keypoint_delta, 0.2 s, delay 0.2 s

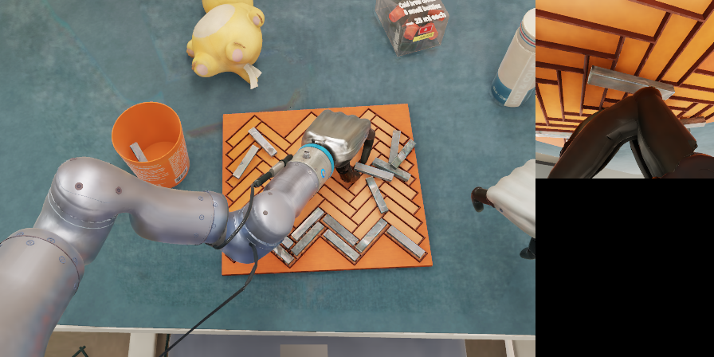R 272 776 292, -28 94 -21, -60 0 80, 74, tips -38 85 123, -51 144 130, -52 80 88, -62 79 67, -76 79 55. L 93 850 429, 50 83 -24, 46 -3 89, 20, tips 16 96 109, 39 120 132, 41 76 89, 54 80 72, 68 78 57. Camera 862, -6 90 44, 100 6 0

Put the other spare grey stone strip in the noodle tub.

R500500500503500496497500503t500501499i500499500 L500500501497501493504501505t500500499i500499500
